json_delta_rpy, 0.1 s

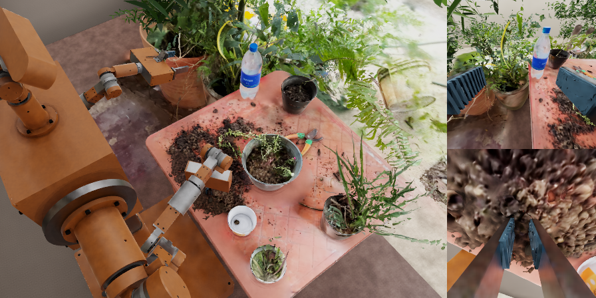R 334 -12 21, 0 0 -100, 64 -77 0, 17. L 473 399 282, 94 2 -34, 2 -100 -1, 88. Camera 67 -482 1189, 30 43 -85, 82 -57 0

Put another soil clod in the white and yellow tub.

{"right": {"position": {"x": -0.5, "y": -0.8, "z": 22.1}, "grip": 0.11}}
